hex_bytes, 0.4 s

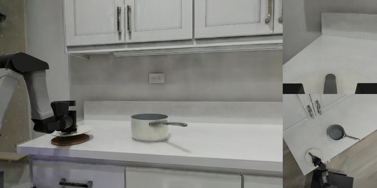R -360 224 931, -10 9 99, 99 -2 10, 19. Camera 283, 0 5 100, 100 1 0

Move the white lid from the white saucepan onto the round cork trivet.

7617F180E8097FE807FFF
